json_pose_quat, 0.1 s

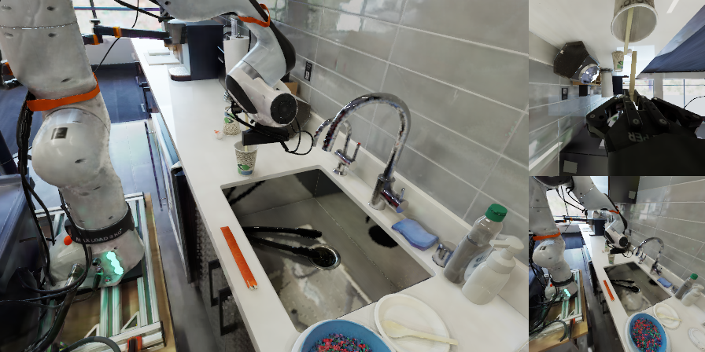R 441 289 420, 7 93 -37, -100 8 2, 15. Camera 125 -607 806, 33 75 -57, 93 -37 5
{"arm": {"position": [0.441, 0.289, 0.420], "rotation": [0.408, -0.559, 0.611, 0.385], "gripper": 0.015}}

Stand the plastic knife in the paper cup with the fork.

{"arm": {"position": [0.438, 0.287, 0.412], "rotation": [0.406, -0.569, 0.609, 0.374], "gripper": 0.000}}
